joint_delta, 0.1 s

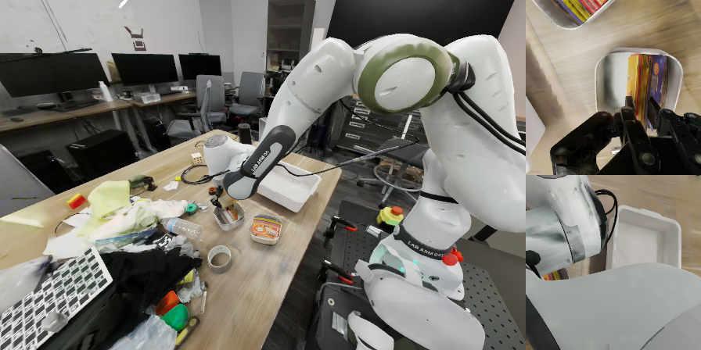R joints 19 40 -8 -106 -11 147 45, 644 107 102, 9 -15 -98, 40 91 -10, 17. Camera 276 507 657, 37 -72 -59, -87 -48 3

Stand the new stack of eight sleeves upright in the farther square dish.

R458546535580540425445483
